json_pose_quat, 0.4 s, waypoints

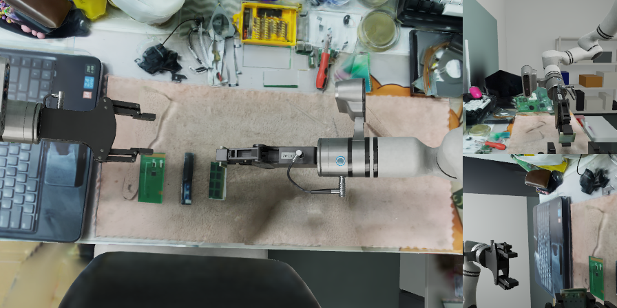R 245 -55 153, 0 92 -38, -1 -38 -92, 30. L 266 72 201, -1 -99 -17, -100 1 0, 43. Camera 156 11 862, 13 -10 -99, 4 -99 10
{"right": {"position": [0.245, -0.055, 0.153], "rotation": [0.557, -0.831, 0.005, 0.003], "gripper": 0.030}, "left": {"position": [0.266, 0.072, 0.201], "rotation": [0.458, 0.539, -0.543, 0.452], "gripper": 0.043}}

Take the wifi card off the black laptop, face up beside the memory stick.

{"right": {"position": [0.229, -0.096, 0.092], "rotation": [0.357, -0.934, 0.005, -0.001], "gripper": 0.001}, "left": {"position": [0.266, 0.127, 0.186], "rotation": [0.390, 0.588, -0.593, 0.386], "gripper": 0.044}}
